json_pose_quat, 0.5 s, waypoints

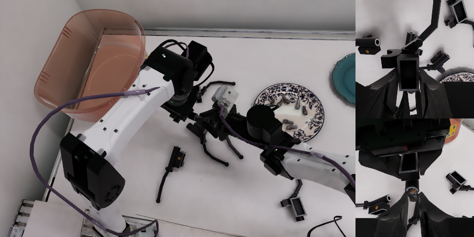R 317 78 179, 46 88 -12, 88 -47 -7, 13. L 338 125 185, 22 27 -94, 89 -45 8, 28. Camera 2 3 876, 40 18 -90, 7 -98 -16
{"right": {"position": [0.317, 0.078, 0.179], "rotation": [0.366, -0.653, -0.365, -0.553], "gripper": 0.013}, "left": {"position": [0.338, 0.125, 0.185], "rotation": [0.058, -0.834, -0.522, -0.169], "gripper": 0.028}}

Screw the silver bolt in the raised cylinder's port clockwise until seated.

{"right": {"position": [0.315, 0.084, 0.171], "rotation": [0.609, -0.754, 0.070, -0.237], "gripper": 0.000}, "left": {"position": [0.338, 0.126, 0.185], "rotation": [0.064, -0.834, -0.521, -0.171], "gripper": 0.000}}
